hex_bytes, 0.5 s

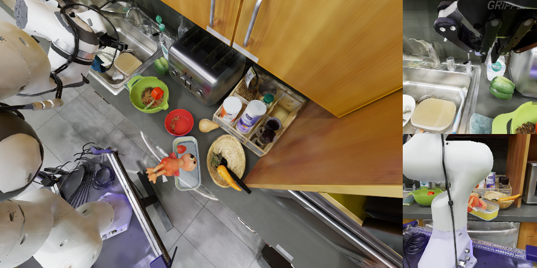R -328 575 570, 29 80 52, 87 1 -50, 15. Camera 806, 1 96 29, 100 -1 0

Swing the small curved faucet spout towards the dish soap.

A405218A986E98D756F03
